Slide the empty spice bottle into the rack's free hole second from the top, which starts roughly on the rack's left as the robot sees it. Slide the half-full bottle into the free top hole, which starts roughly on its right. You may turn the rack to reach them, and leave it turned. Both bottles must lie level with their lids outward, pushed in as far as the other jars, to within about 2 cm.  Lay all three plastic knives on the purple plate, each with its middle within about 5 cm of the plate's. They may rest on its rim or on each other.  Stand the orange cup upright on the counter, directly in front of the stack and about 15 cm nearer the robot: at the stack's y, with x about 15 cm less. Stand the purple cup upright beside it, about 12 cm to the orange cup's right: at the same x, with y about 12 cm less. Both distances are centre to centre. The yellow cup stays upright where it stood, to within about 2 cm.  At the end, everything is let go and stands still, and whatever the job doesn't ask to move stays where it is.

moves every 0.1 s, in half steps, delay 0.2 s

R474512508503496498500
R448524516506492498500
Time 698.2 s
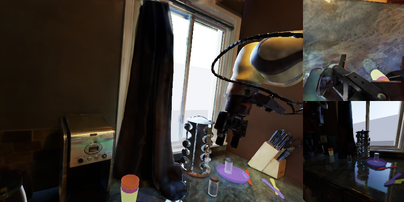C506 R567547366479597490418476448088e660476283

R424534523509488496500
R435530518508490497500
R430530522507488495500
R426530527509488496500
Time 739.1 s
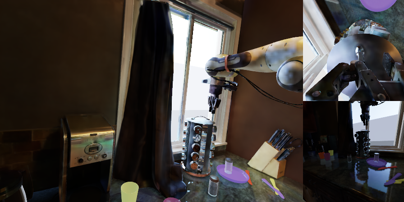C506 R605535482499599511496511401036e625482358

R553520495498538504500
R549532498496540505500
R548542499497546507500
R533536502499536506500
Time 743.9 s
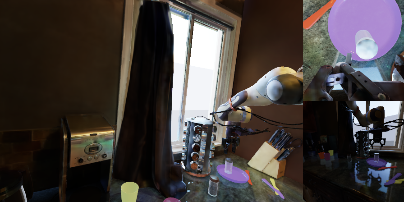C506 R639600482500600500408500460072e629492370

R501498497
R501498497
R501498497
R501498497
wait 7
R505524497
R509544499
R510546500
R508550509
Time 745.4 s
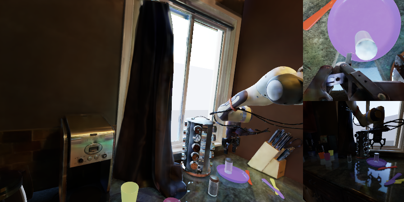C506 R639601481500600499408500460072e629492370

R506552515
R504550517
R502542518506498501500
R502538518506498501500
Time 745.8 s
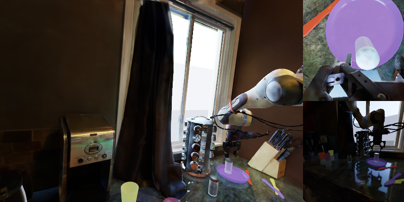C506 R640607480500600498408499461072e629493372

R504532519506498501500
R502532518506496501500
R502532518504496499500
R502532518504496499500
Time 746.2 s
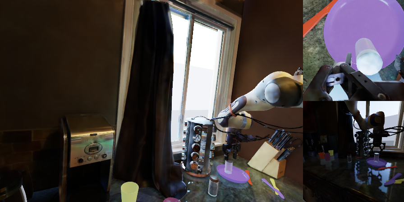C506 R640610480500600498408499461072e629495373

R502530518504496499500
R502526518506496501500
R502520518506496501500
R502516518506496501500
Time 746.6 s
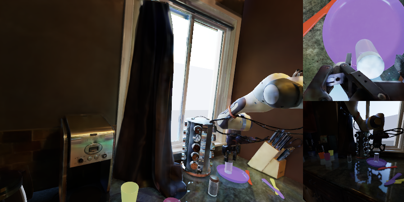C506 R640613480500600498408499461072e629495374

R502514518504496499500
R502514518504496499500
R502514518504496499500
R503512515
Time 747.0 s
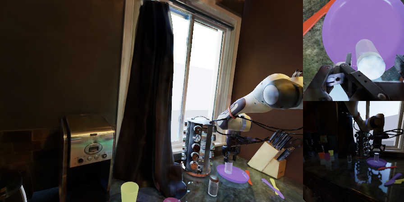C506 R640613480500600499408500461072e629496374

R501508512
R501504509
R501498509
R502496506
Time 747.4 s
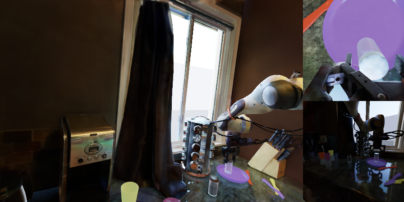C506 R640615481500600500408500460072e629497375

R502496503
hold
hold
hold
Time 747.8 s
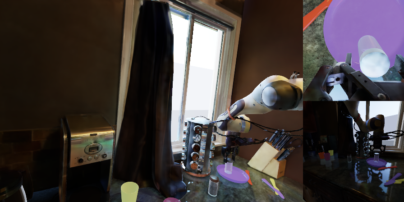C506 R640615482500600501408501460072e629497375

hold
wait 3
R498500497500500500460
R498500497500500500460
R499500498500500500460
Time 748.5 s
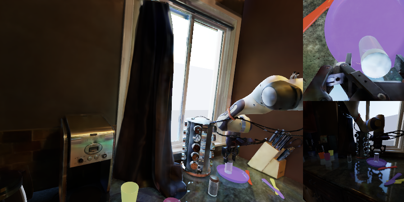C506 R640615482500600501408501460064e629497375

R499500498500500500460
R499500498500500500460
R499500498500500500460
R499500498500500500460
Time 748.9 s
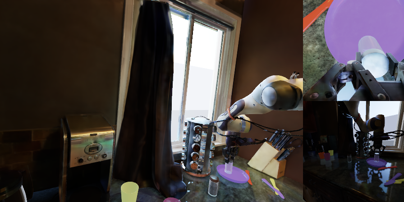C506 R640615482500600501408501460044e629497375

R499500498500500500460
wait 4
R493452490502500499490
R489406484505502497490
R469372458516504491490
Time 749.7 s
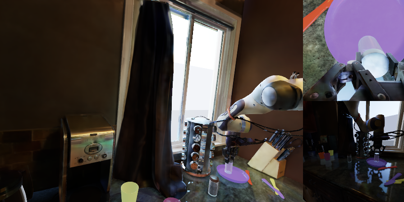C506 R640615482500600501408501460044e629495373

R452354431525508487490
R437358402532512483490
R449402411526512489490
R445412402529512490490
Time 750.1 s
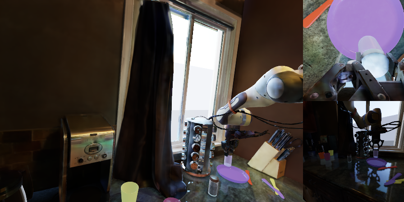C506 R635597479506599510408509462044e627487364

R448412400534512486490
R441398397539514483490
R424388390546512485490
R414382386553510488490
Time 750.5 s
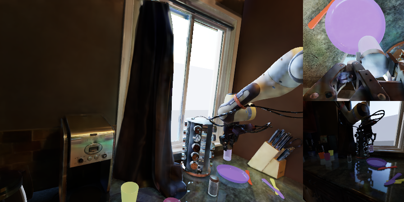C506 R627585468516596522408523469044e629475345

R415392391556508490490
R414402396559504494490
R419422410560500495490
R423436424561498494490
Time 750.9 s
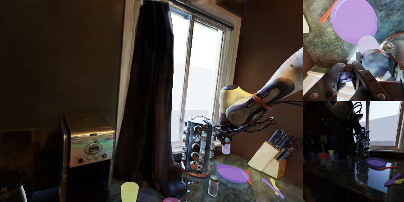C506 R614570454527586543410538480044e635469326

R431454438561496497490
R436464449561494497490
R442478462560490500490
R444486471560488500490
